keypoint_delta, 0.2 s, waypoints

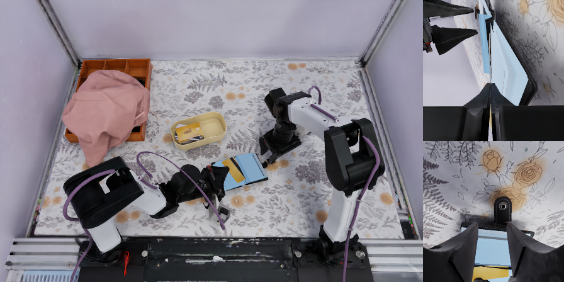R 170 925 474, 0 100 -2, 54 -1 -84, 35. L 31 906 410, 84 40 35, -37 91 -17, 0. Camera 964, -1 87 50, 100 2 0

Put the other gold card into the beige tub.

R502487496506500506495499490 L500500500502496501499504499
